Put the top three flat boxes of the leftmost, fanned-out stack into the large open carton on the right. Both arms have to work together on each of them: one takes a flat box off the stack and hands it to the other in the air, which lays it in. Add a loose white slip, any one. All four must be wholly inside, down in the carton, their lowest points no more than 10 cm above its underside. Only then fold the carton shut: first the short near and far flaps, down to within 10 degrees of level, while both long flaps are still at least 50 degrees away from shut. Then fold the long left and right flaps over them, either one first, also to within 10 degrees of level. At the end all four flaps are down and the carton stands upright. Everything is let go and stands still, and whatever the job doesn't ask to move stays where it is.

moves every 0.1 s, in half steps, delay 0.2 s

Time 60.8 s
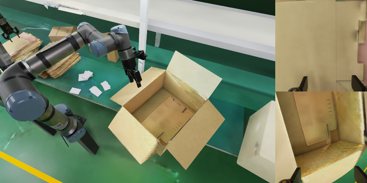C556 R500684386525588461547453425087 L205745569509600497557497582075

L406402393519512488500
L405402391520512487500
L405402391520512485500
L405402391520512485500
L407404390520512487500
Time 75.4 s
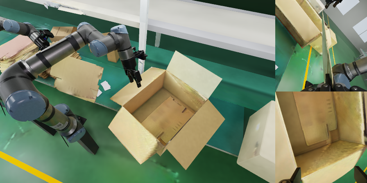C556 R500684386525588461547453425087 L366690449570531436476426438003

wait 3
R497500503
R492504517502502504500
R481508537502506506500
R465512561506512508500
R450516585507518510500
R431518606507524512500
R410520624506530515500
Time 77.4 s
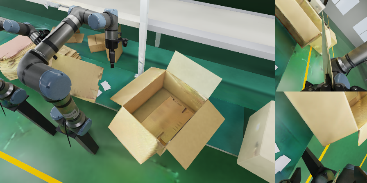C556 R455689431490588453514454412087 L366690449571531436476426437003

R305462569456550493500
R317460555457546490500
R333460546458542488500
R350462537461536486500
R372464527466530486500
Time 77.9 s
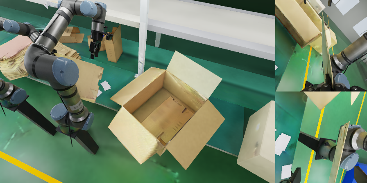C556 R426684442477577440490437423087 L366690449571531436476426437003

R398470520471524489500
R425478513479516492500
R451486508486510493500
R472492506492506497500
R486496504
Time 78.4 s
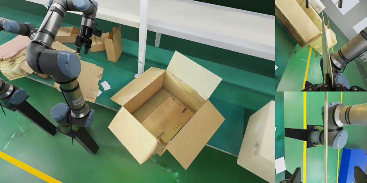C556 R410679446473568432477427436087 L366690449571531436476426437003

R493496503
R496498502
hold
hold
hold
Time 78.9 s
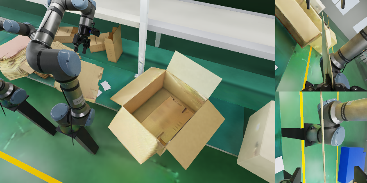C556 R408678446473567431476426438087 L366689450571531436476426437003

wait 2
L515474524
L530448548
L544424572
L555408587
L544426570
L532448549
L518470527
L510486513
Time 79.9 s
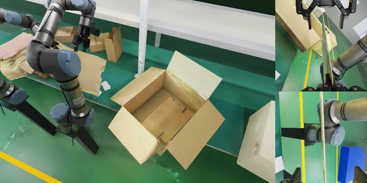C556 R408678446473567431476426438087 L372679460571531436476426437003

L505494507
L503498503
L501498502
hold
hold
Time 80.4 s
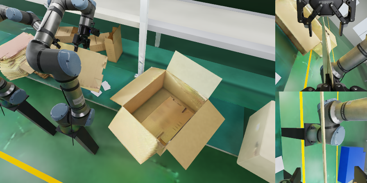C556 R408679446473567431476426438087 L374677462571531436476426437003

hold
hold
R500500500500500500460
R500500500500500500460
R500500500500500500460
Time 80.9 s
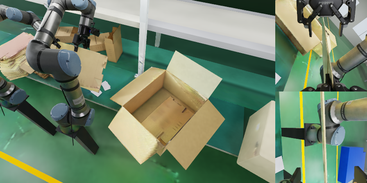C556 R408679446473567431476426438087 L374677462571531436476426437003

hold
R500500500500500500460
R500500500500500500460
R500500500500500500460
R500500500500500500460
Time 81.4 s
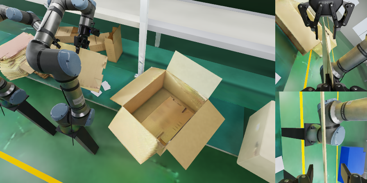C556 R408679446473567431476426438046 L374677461570531436476426438003

R500500500500500500460
R500500500500500500466
R500500500500500500481
R500500500500500500491
R500500500500500500494
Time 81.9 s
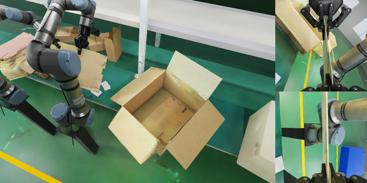C556 R408679446473567431476426438006 L373677462570531436476426437003

hold
hold
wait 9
L500500500500500500540
L500500500500500500540
L500500500500500500540
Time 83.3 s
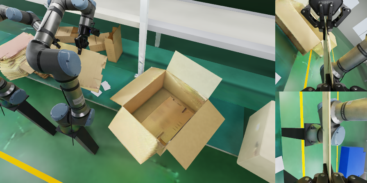C556 R408679446473567431476426438004 L373677462571531436476426437003

L500500500500500500540
L500500500500500500540
L500500500500500500540
L500500500500500500532
L500500500500500500531
